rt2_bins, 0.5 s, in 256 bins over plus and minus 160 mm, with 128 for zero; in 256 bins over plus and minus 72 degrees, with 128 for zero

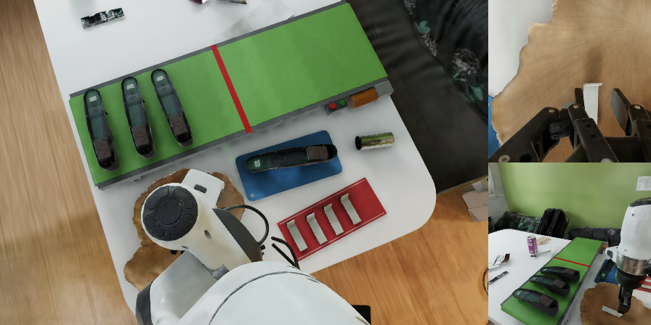R 344 264 58, 0 0 -100, -42 91 0, 34. Camera 298 178 854, 24 0 -97, 5 -100 1

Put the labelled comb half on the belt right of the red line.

0 140 110 162 128 128 139 137
